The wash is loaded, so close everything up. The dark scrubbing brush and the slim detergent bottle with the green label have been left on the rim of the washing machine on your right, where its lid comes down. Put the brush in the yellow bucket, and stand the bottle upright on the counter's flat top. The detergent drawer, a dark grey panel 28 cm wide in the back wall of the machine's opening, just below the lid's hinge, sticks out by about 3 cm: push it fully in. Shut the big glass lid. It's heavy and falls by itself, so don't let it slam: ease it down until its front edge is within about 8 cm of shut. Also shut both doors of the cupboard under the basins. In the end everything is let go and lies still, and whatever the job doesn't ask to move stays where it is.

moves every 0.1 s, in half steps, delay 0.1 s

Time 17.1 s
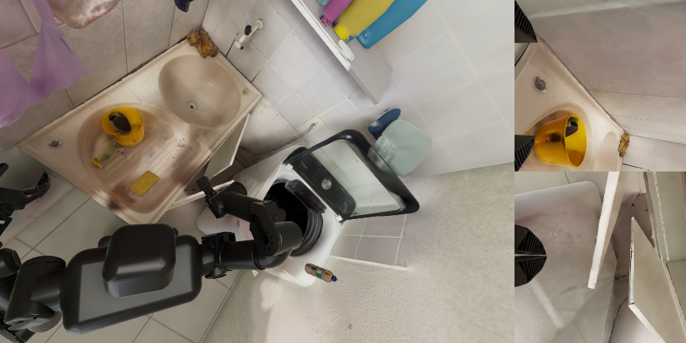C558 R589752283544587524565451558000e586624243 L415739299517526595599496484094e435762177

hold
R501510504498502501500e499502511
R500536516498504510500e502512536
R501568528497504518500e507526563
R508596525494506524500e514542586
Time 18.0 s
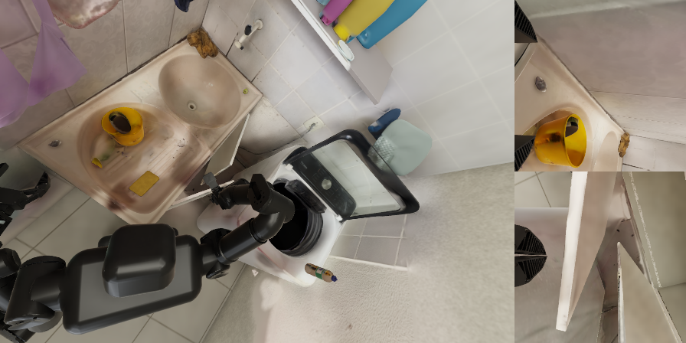C558 R591779289524596517576471558000e589636265 L415739299517526595599496484094e435762177

R523550477494502508500e509536535
R512520487e505516514
R503506497
hold
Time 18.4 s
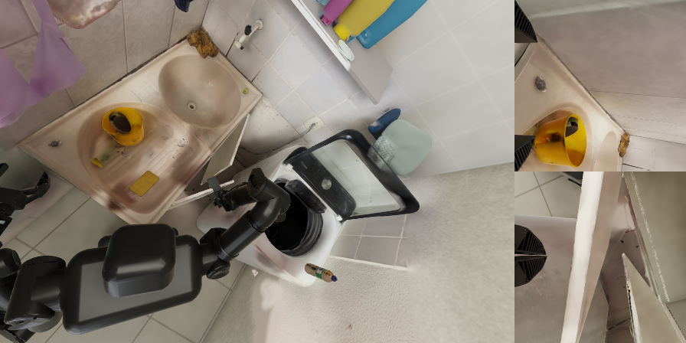C558 R595788286519597513578477558000e590643273 L415739299517526595599496484094e435762177

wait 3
R491504535505496503500e495506507
R467510614522490510500e487518525
R432510695540482518500e477532541
R403500726545476524500e473542548
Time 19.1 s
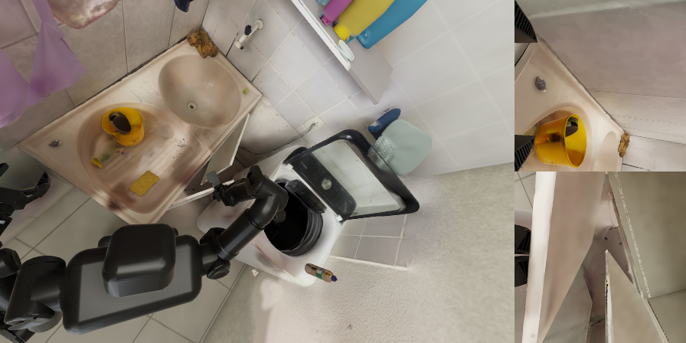C558 R591790300513596523577475559000e589646276 L415739299517526595599496484094e435762177

R386484725546474526500e473540542
R412482649531482518500e480528528
R456490559512492508500e491512511
R477492520505496506500
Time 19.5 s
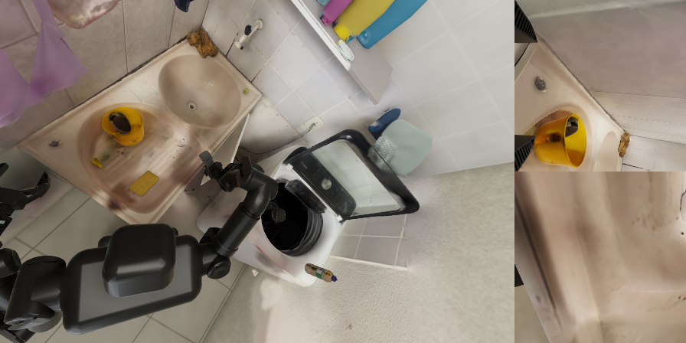C558 R575789334497589546572470562000e585653283 L415739299517526595599496484094e435762177

R476488518505496506500
R476488518504496505500
R476488518505496503500
R476488518505496503500
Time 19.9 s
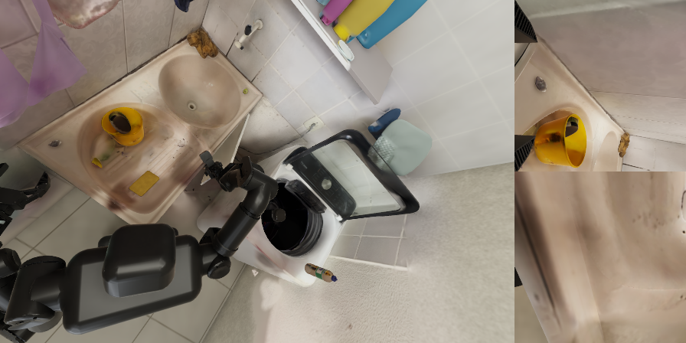C558 R576789334497589546572471562000e585653283 L415739299517526595599496484094e435762177

R475488517505496506500
R475488517505496506500
R475488517504496505500
R475488517504496505500
R507472539510500502500e506490492
R586426587522510494500e528472468
R687372623532522485500e551454442
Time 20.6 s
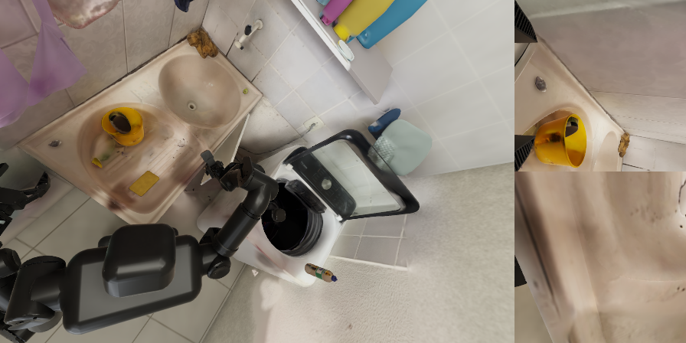C558 R579786338497587549573468561000e587652281 L415739299517526595599496484094e435762177

R754346605531530478500e562452425
R747356563525530480500e559462427
R669398530516522488500e540478449
R573456508507510496500e516492478
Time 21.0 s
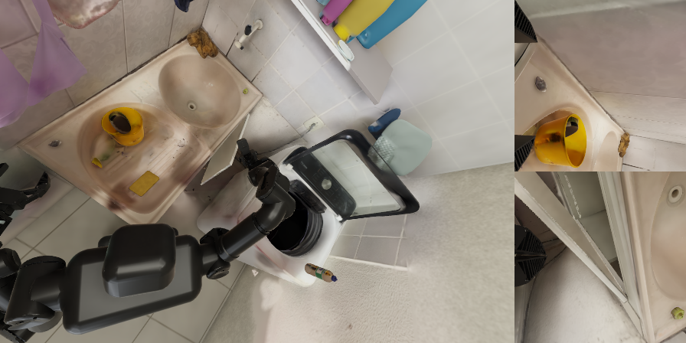C558 R623759356517576563577450539000e597644269 L415739299517526595599496484094e435762177

R515490502
hold
hold
hold
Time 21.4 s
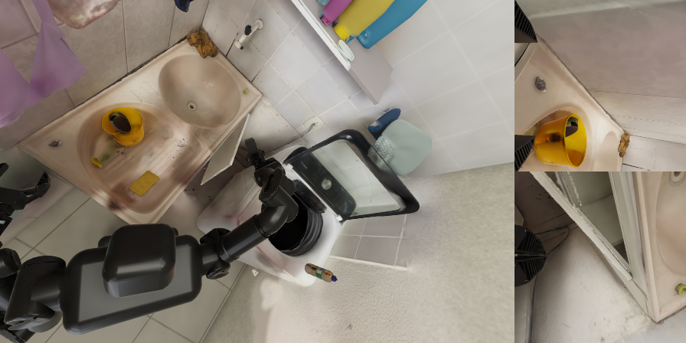C558 R628756356520574564577448536000e599644267 L415739299517526595599496484094e435762177

R499520496495502504500e501508510
R494570484486504515500e505532530
R488622471477506525500e512562550
R487648458473508529500e515580556
R489632457476508527500e514578546
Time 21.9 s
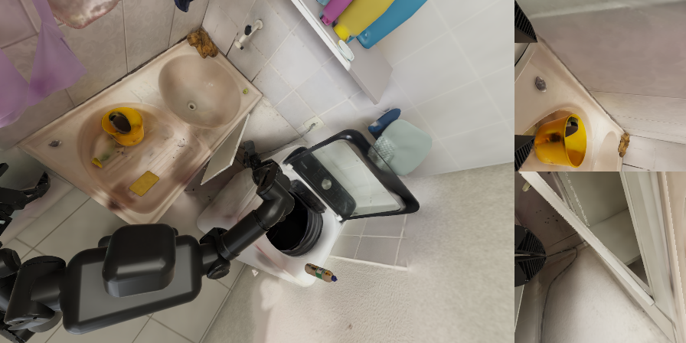C558 R626773352511583554585464539000e600651273 L415739299517526595599496484094e435762177

R494588468485506519500e509554529
R499534490494502508500e505524512
R500506500
R498498504
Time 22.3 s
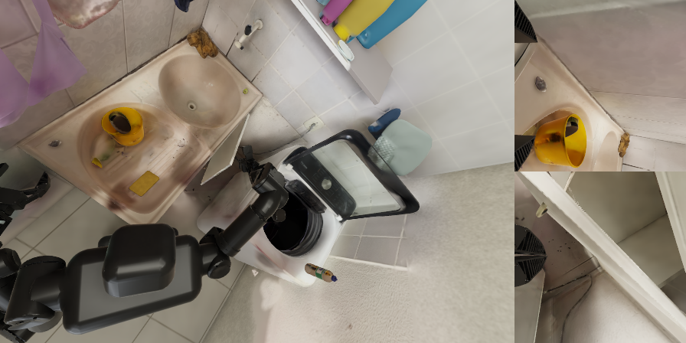C558 R626788347503589546589477539000e602661279 L415739299517526595599496484094e435762177

hold
hold
R437496547505490506500e473506521
R309496616514470522500e422524557
R262500623514464528500e409534563
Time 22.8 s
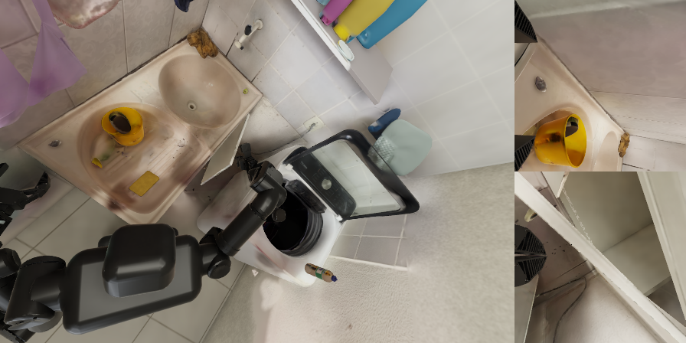C558 R617788353498588548588480542000e599662281 L415739299517526595599496484094e435762177

R345502566507476518500e450520533
R454500517502494506500
R471490515504496505500
R471490515504496505500
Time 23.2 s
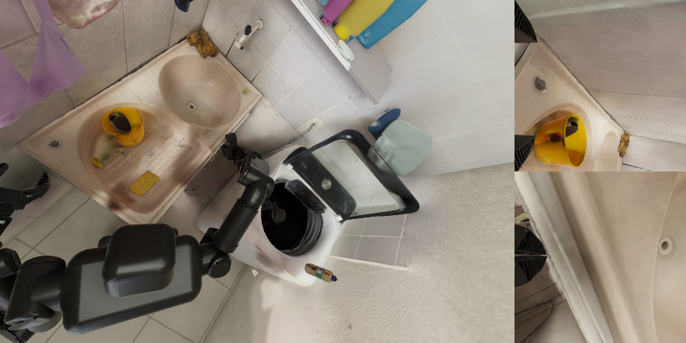C558 R596789363485586549585485551000e590665288 L415739299517526595599496484094e435762177

R471490515504496505500
R471490515504496505500
R471490515504496505500
R471490515504496505500
R471488515504496505500
R475460495505500509500
R476432476509502513500
R486418448513508518500
R500422421511516522500
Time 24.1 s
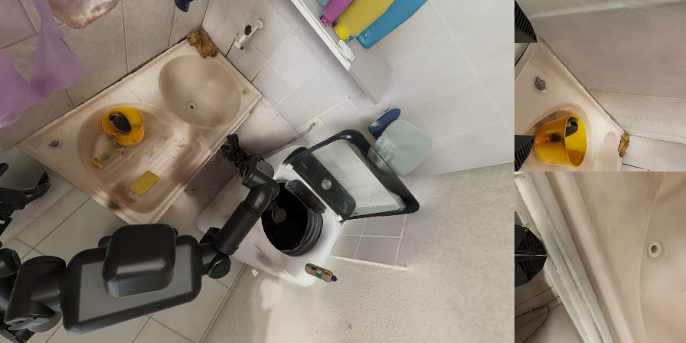C558 R593781359481583553586488549000e593658283 L415739299517526595599496484094e435762177

R511432403508520522540
R511432403510520521540
R511430403508520522540
R512430402508520522540
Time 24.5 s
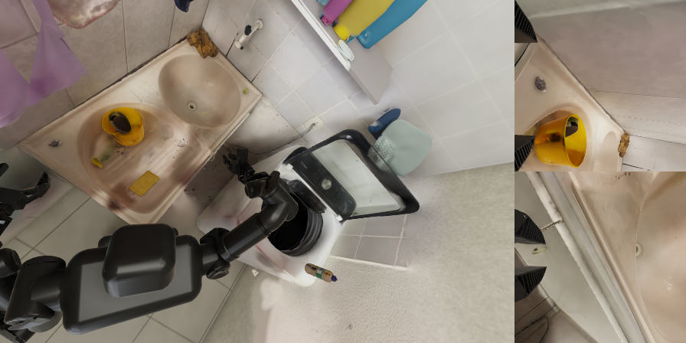C558 R594766341476575562593499538031e602645266 L415739299517526595599496484094e435762177

R511430403510518521540
R512432402508520522540
R514432403507520520532
R514432403509520519519
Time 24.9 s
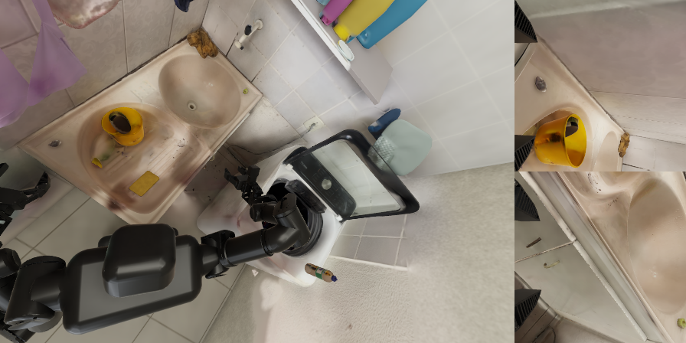C558 R596752321473567570596512526080e605635247 L415739299517526595599496484094e435762177

R515430405510520521509
R515432405510520521500
R516430406510522521500
R516432406510522521500
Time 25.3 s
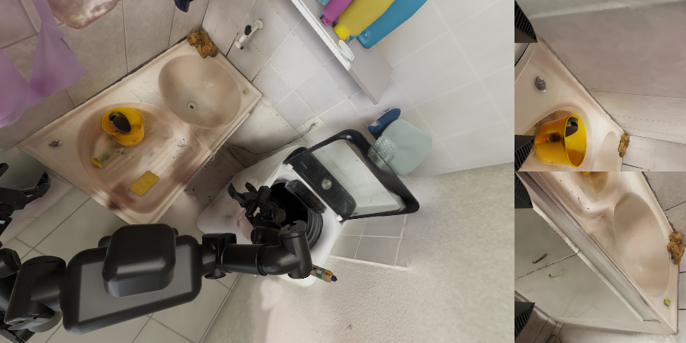C558 R598737301472557577596525516095e599627228 L415739299517526595599496484094e435762177

R517442422509520516500
R514456437506516513500e441484429
R508476467504510507500e467492457
R505490493
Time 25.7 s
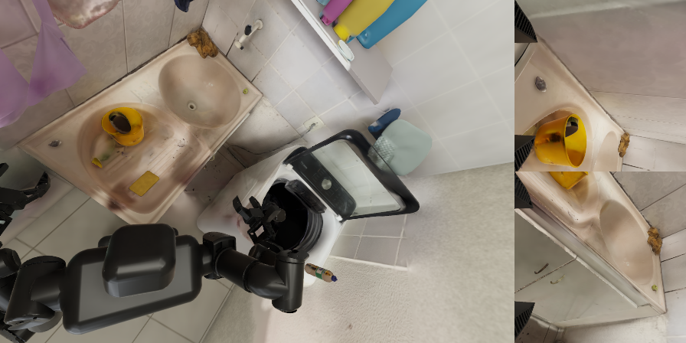C558 R601727286475551583593535507095e588623214 L415739299517526595599496484094e435762177

hold
hold
hold
R530502492499508496500e500500497
R613504465495530491500e500502494
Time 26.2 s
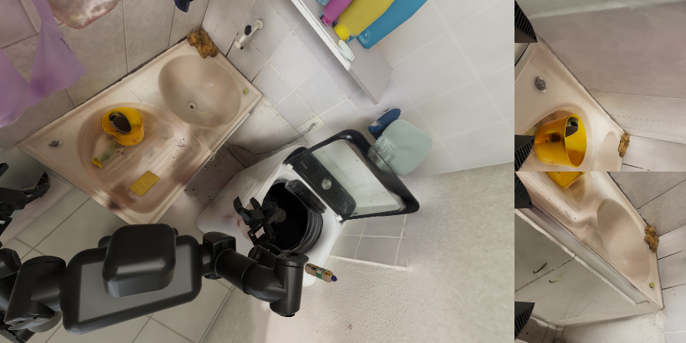C558 R602726285477550583593535505095e587622212 L415739299517526595599496484094e435762177

R716504412490560485500e501502489
R781492342487582479500e502504485
R676490386492552485500e504502489
R672476342491556484500e502502487
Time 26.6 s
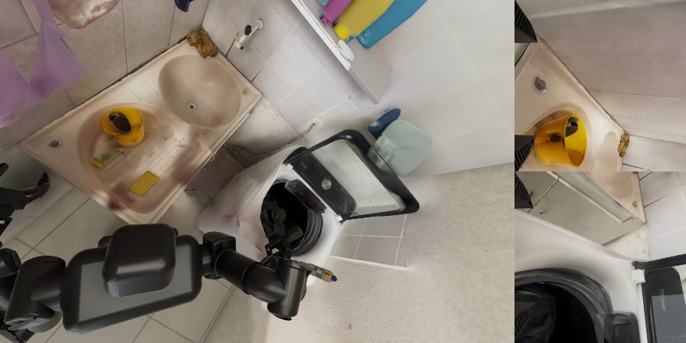C558 R643725266517556581590525464095e587623210 L415739299517526595599496484094e435762177

R724448243489584478500e501504486
R652456309490558482500e499502490
R607446306490552482500e498502491
R612418245489566478500e498502489
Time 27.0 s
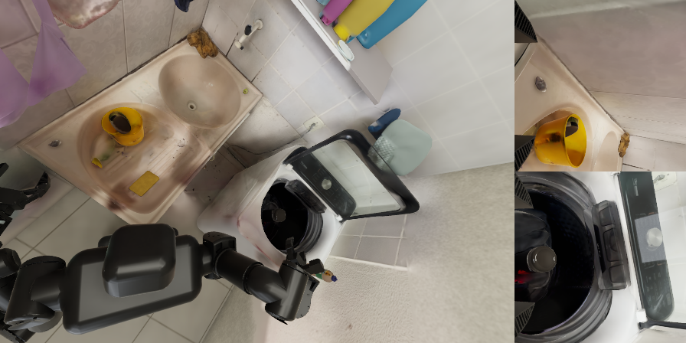C558 R677717227556555561568512427095e587623207 L415739299517526595599496484094e435762177

R589406237489564478500e495502488
R538438340494538487500e499502493
R511476437496514495500e500502497
R502498487
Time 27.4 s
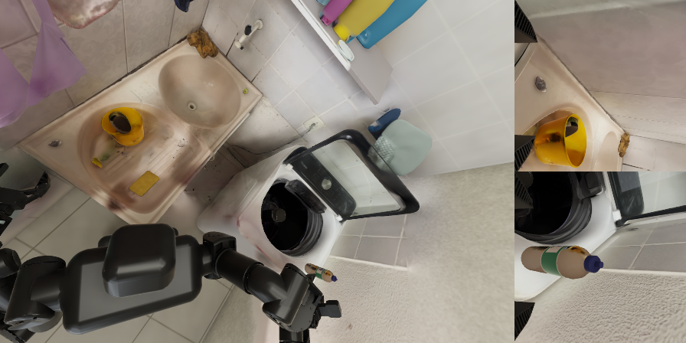C558 R691702186580549534539501408095e586623206 L415739299517526595599496484094e435762177

hold
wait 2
R532518504500502497500e526512490
R603556524505510493500e581542477
R649590558512514492500e619568473
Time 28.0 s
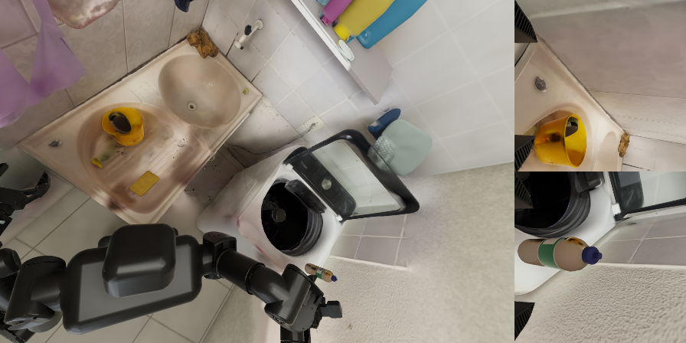C558 R697705185582548531536500407095e590626205 L415739299517526595599496484094e435762177

R618582572513508494500e598564481
R551536540507502496500e543532492
R512502508
R503494497
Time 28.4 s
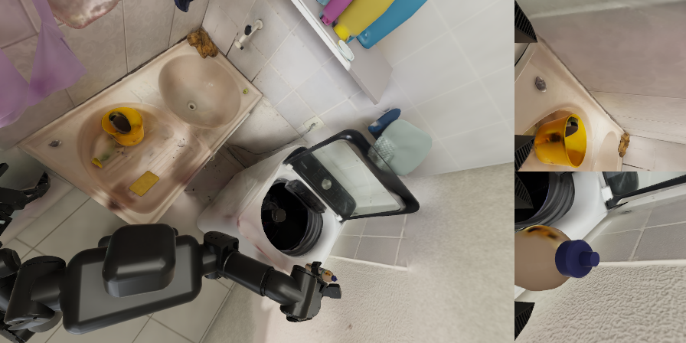C558 R715718195585544530531505405095e606635201 L415739299517526595599496484094e435762177

R503496497
R503496497
hold
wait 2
R500500500500500500460
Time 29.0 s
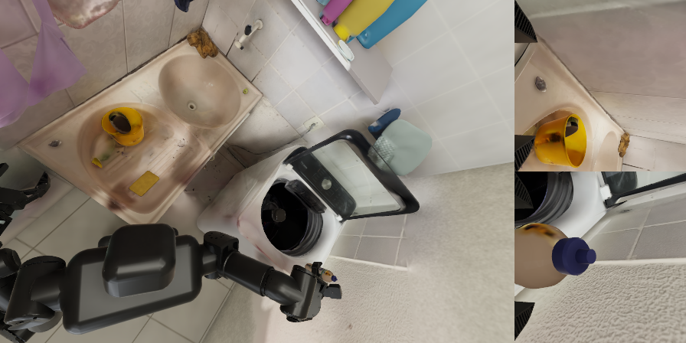C558 R716717194585543529530504405095e606635201 L415739299517526595599496484094e435762177

R500500500500500500460
R500500500500500500460
R500500500500500500460
R500500500500500500460
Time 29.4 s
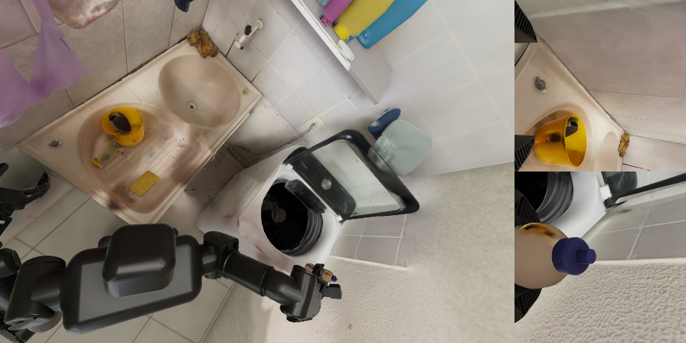C558 R716717194585543529530504405055e606635201 L415739299517526595599496484094e435762177

R500500500500500500460
R500500500500500500460
R500500500500500500460
R500464500
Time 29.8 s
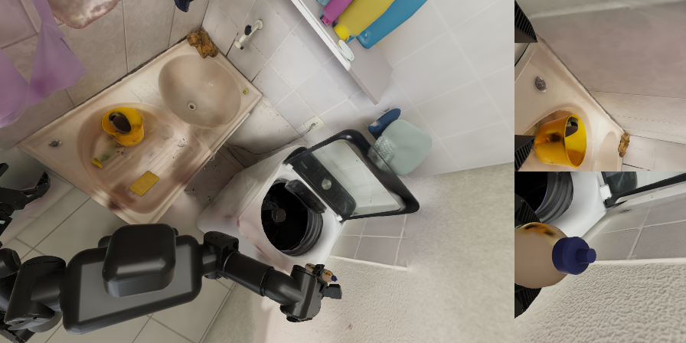C558 R716717194585543529530504405051e605634202 L415739299517526595599496484094e435762177

R500430500
R496416520500492494490
R486428542503484495490
R473438569503474495490
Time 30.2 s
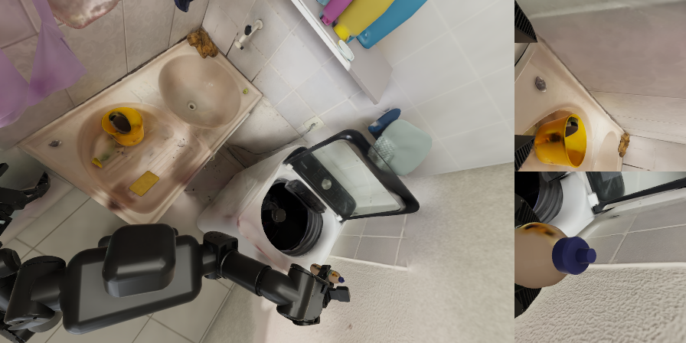C558 R715705197585542533534505406051e599630203 L415739299517526595599496484094e435762177

R467436587503466492490
R464438595505462493490
R464438595506462492490
R465438594505464490490
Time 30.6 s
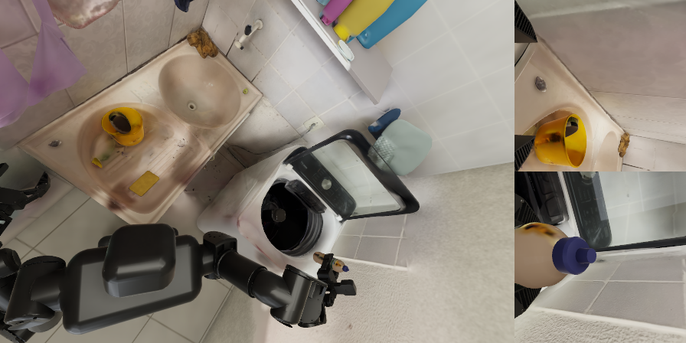C558 R708692215576537554556506417051e592626204 L415739299517526595599496484094e435762177

R462436594505464490490e483488520
R462436594505462490490e490490525
R464438593503464492490
R464436593503464492490
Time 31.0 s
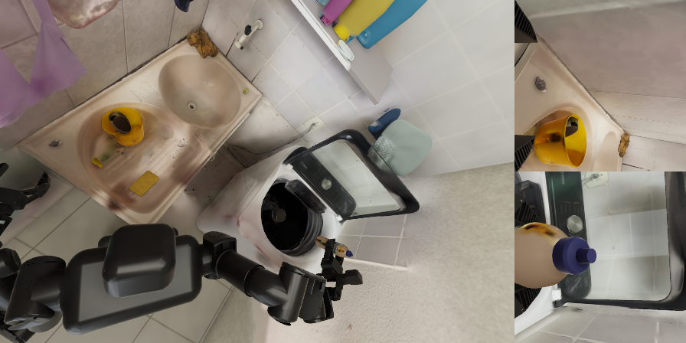C558 R700679234560530574576505436051e589624207 L415739299517526595599496484094e435762177

R462434594505462490490
R471446579505468493490
R476456564503476495490e506498522
R486476533502488496490e506498522
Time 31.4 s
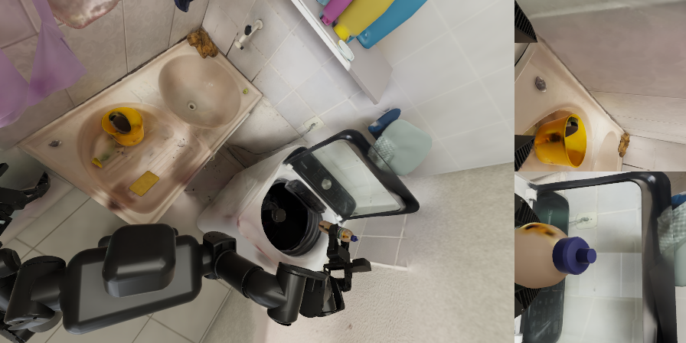C558 R693667252542524587590502456051e587623207 L415739299517526595599496484094e435762177

R496498511
hold
hold
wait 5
R499502508500498500490e504500502
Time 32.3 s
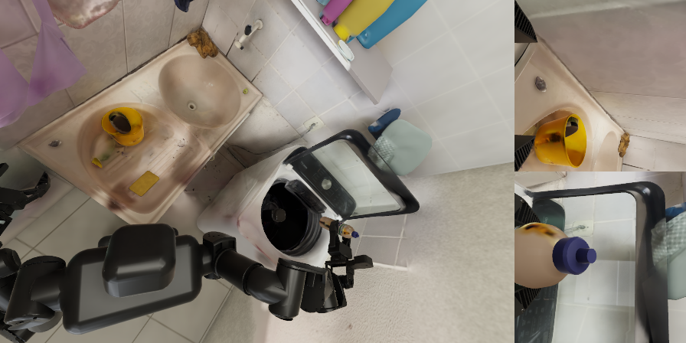C558 R692665255540523589591501459051e588623210 L415739299517526595599496484094e435762177

R495508531497494500490e505500509
R488518566492488499490e507500520
R480528602487484501490e509500532
R470538630486480499490e513500542
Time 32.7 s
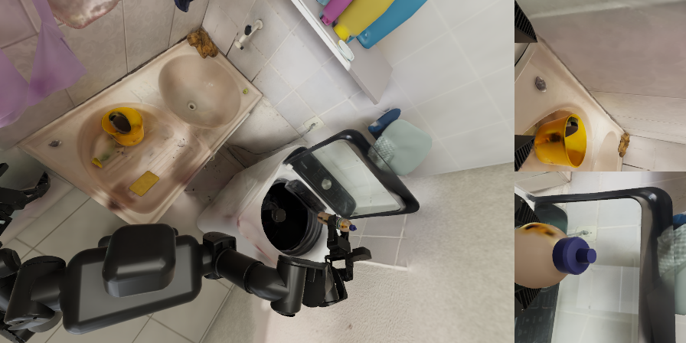C558 R690668264535527590593500464051e589623213 L415739299517526595599496484094e435762177

R454550651483474499490e515502551
R436564667482470500490e517504556
R417574676480468499490e517506562
R397586680480466499490e515510566
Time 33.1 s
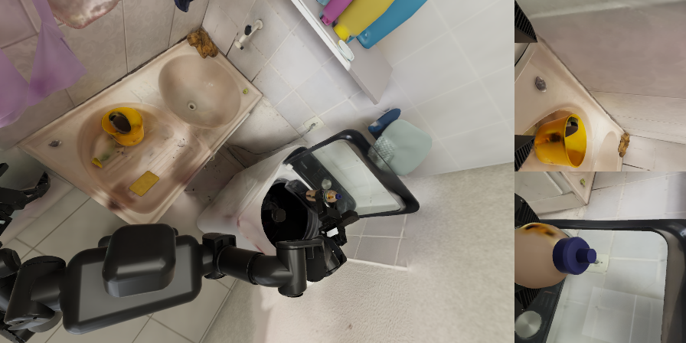C558 R681679295519538591598495481051e592624223 L415739299517526595599496484094e435762177

R375596679482462500490e517514571
R354602670483460499490e517518571
R338604658486460499490e514520570
R322600642487460501490e512524569
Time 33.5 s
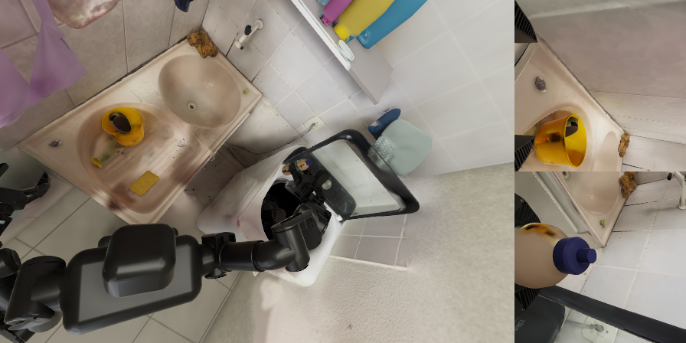C558 R655699330496550587599493508051e595627237 L415739299517526595599496484094e435762177

R310598623489460502490e510526566
R306588603493462504490e509528562
R304578583495464504490e507528557
R307562565498466504490e505528551
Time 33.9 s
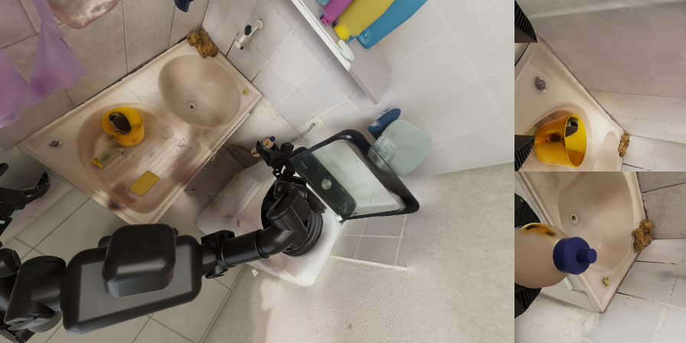C558 R617719354473555579594496535051e598632250 L415739299517526595599496484094e435762177

R317548549502470506490e505528546
R332536535504474507490e506528540
R350526522504476507490e503524534
R373514516504480507490e502520527
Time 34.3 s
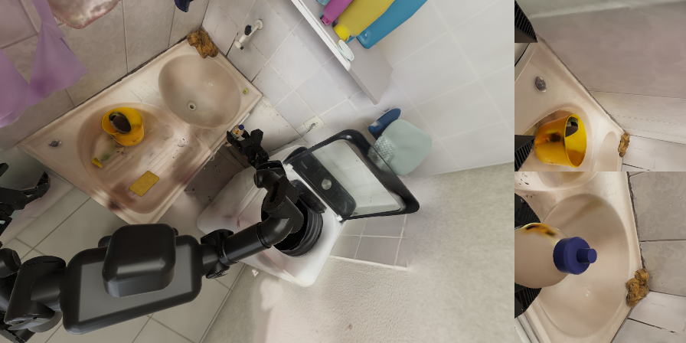C558 R582728364456553573585498553051e599638259 L415739299517526595599496484094e435762177

R399508509502484506490e503516521
R425502505503488503490e502512514
R454500503503494503490e501508507
R482500500e501504504
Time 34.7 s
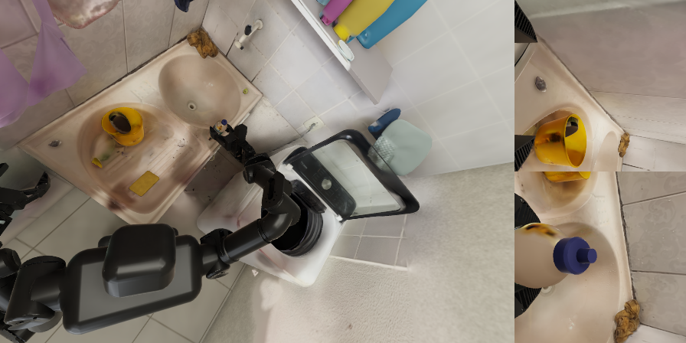C558 R563730366447550569579500561051e599641263 L415739299517526595599496484094e435762177

R496500501
hold
hold
R498496501
R498496501
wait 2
R498518501e502510511
R500554500e506532532
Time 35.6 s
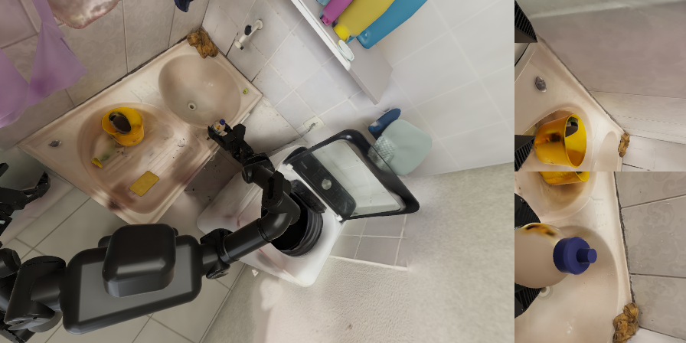C558 R562730366446549569579500561051e600642264 L415739299517526595599496484094e435762177

R502568496e507538536
R502542496e506522519
R500510500
hold
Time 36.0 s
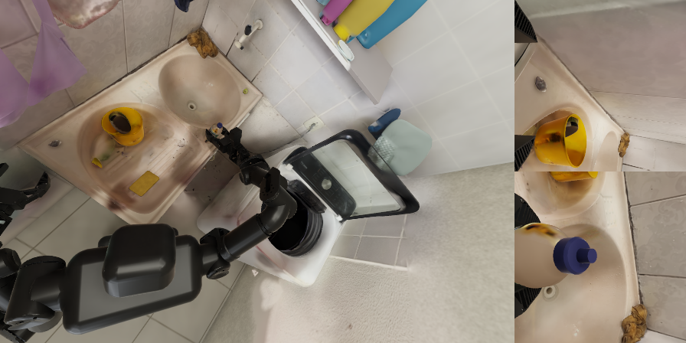C558 R562739365446549569579500561051e601647269 L415739299517526595599496484094e435762177

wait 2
R500504500
R500508500
R500508500
R500506500
R500506500
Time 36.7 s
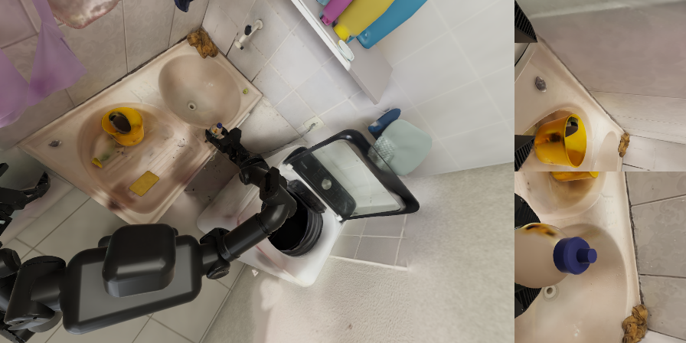C558 R562740365446549569579500561051e601647270 L415739299517526595599496484094e435762177

R500508500
R500500500
R500500500
hold
